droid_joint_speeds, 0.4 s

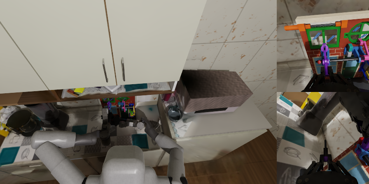R joints 49 16 -69 -64 12 -28 20, 486 172 192, 20 98 -3, 75 -13 65, 9. L joints -115 48 130 -131 -109 -22 74, 498 175 291, 95 8 -31, 7 -100 -2, 9. Camera -78 -32 1231, 63 -2 -77, -1 -100 2

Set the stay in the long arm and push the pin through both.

[-0.11, 0.32, -0.01, -0.85, -0.45, 0.89, -0.56, 1.00, 0.00, 0.00, 0.00, 0.00, 0.00, 0.00, 0.00, 1.00]
